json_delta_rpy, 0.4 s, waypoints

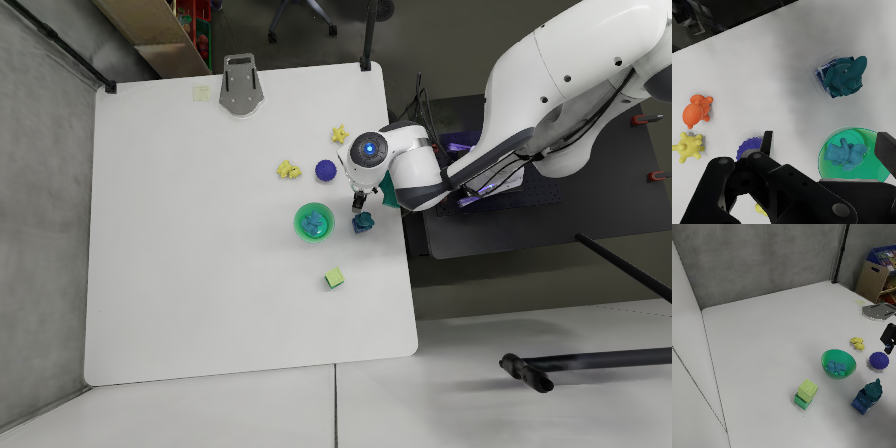R 436 57 280, -6 -3 -100, 37 93 -5, 88. Camera 543 276 1131, -2 -15 -99, -99 12 0

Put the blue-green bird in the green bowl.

{"arm": {"position": {"x": -15.2, "y": 58.6, "z": -72.0}, "rotation": {"roll": 1.5, "pitch": -3.3, "yaw": -11.4}}}
